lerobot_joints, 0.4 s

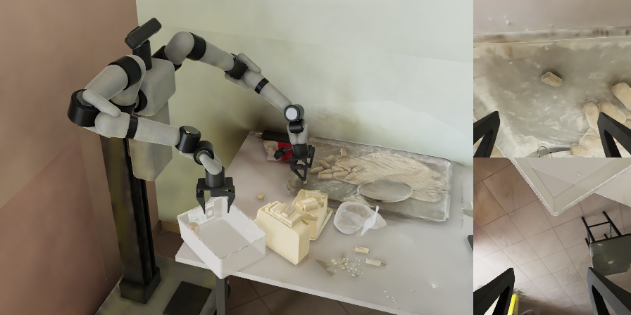R joints -70 85 -75 -124 -15 11 -70, 359 -296 274, 7 -13 -99, 92 38 1, 66. L joints -43 41 -53 -70 -94 -46 -21, 503 274 63, 28 0 -96, -1 100 0, 89. Camera 849 -1448 1317, -29 77 -56, 94 35 0
{"right_j1.pos": -70.1, "right_j2.pos": 85.2, "right_j3.pos": -74.8, "right_j4.pos": -124.4, "right_j5.pos": -15.3, "right_j6.pos": 10.8, "right_j7.pos": -69.6, "right_grip.pos": 73, "left_j1.pos": -43.2, "left_j2.pos": 41.2, "left_j3.pos": -53.2, "left_j4.pos": -69.6, "left_j5.pos": -94.0, "left_j6.pos": -46.2, "left_j7.pos": -21.3, "left_grip.pos": 99}

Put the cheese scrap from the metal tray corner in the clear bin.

{"right_j1.pos": -70.1, "right_j2.pos": 85.2, "right_j3.pos": -74.8, "right_j4.pos": -124.4, "right_j5.pos": -15.3, "right_j6.pos": 10.8, "right_j7.pos": -69.6, "right_grip.pos": 74, "left_j1.pos": -41.5, "left_j2.pos": 40.9, "left_j3.pos": -51.8, "left_j4.pos": -69.6, "left_j5.pos": -77.5, "left_j6.pos": -40.1, "left_j7.pos": -37.6, "left_grip.pos": 36}
